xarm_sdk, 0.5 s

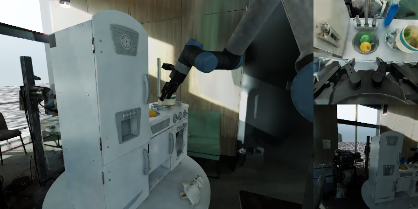R 570 -310 101, 50 -6 -86, -10 -99 0, 70. Camera 303 447 207, 38 -91 -17, -92 -38 -1
arm.set_servo_cartesian([569.6, -309.7, 101.4, 179.7, -30.5, -5.7])
arm.set_gripper_position(704)

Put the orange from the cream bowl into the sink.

arm.set_servo_cartesian([511.7, -300.7, 138.9, 180.2, -27.8, -10.2])
